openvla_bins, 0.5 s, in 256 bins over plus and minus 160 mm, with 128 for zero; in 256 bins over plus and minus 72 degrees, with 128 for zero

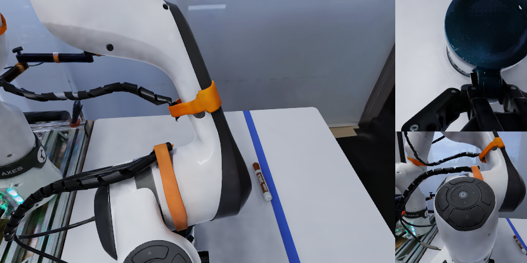R -51 252 587, -5 35 94, 100 -5 7, 25. Camera 650, 0 -73 -68

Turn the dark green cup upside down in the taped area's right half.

128 135 135 128 128 128 0
